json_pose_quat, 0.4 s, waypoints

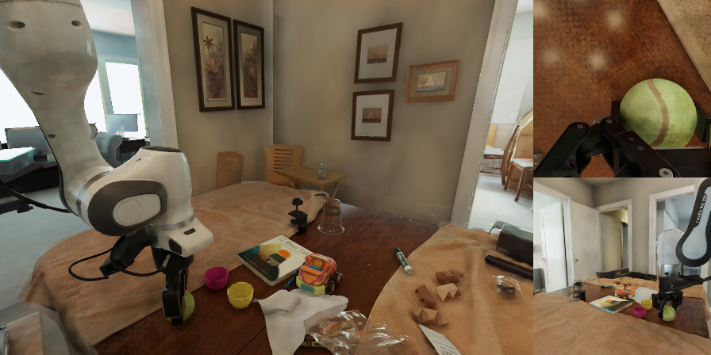R 361 21 23, 0 0 -100, 54 84 0, 64. Camera 197 -440 443, 64 72 -27, 74 -67 0
{"arm": {"position": [0.361, 0.021, 0.023], "rotation": [0.002, -0.281, -0.960, -0.001], "gripper": 0.064}}

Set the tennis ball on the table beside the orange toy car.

{"arm": {"position": [0.375, 0.013, 0.075], "rotation": [0.005, -0.298, -0.954, -0.002], "gripper": 0.025}}
